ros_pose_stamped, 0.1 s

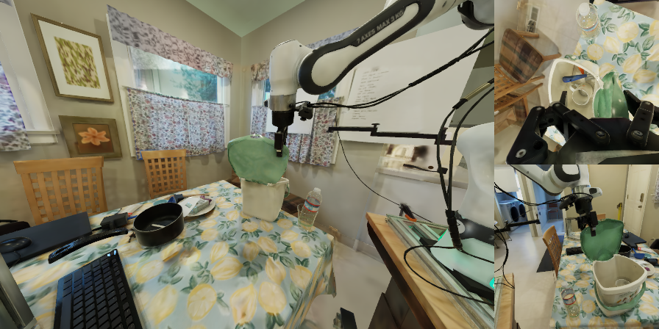R 551 -59 385, -1 -33 -94, -3 94 -33, 86. Camera 449 524 477, 39 -88 -26, -91 -41 4
pose: {position: {x: 0.5505, y: -0.0591, z: 0.3848}, orientation: {x: 0.015, y: -0.986, z: 0.168, w: 0.006}}
gripper: {position: 0.0861}

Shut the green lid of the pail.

pose: {position: {x: 0.5686, y: -0.1003, z: 0.3759}, orientation: {x: -0.089, y: -0.995, z: 0.031, w: 0.016}}
